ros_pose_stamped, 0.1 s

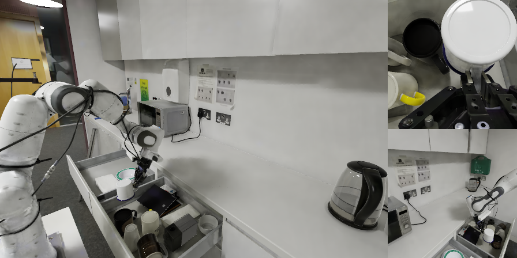R 451 83 -37, -48 -1 -87, 19 97 -11, 13. Camera 82 -775 580, 64 70 -31, 74 -67 2
pose: {position: {x: 0.4506, y: 0.0832, z: -0.0374}, orientation: {x: -0.109, y: -0.962, z: 0.031, w: 0.248}}
gripper: {position: 0.0134}

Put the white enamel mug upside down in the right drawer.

pose: {position: {x: 0.4436, y: 0.0946, z: -0.1001}, orientation: {x: -0.086, y: -0.962, z: -0.020, w: 0.260}}
gripper: {position: 0.0000}
